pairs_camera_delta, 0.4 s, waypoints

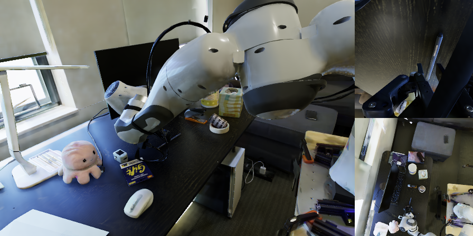R -52 89 891, 45 52 73, -74 -24 63, 27. Camera 521, -6 -89 -45

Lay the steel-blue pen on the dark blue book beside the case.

position x=-7 y=+22 z=+23 rotation rx=+1.1 ry=-0.7 rz=+0.6 grip=+1
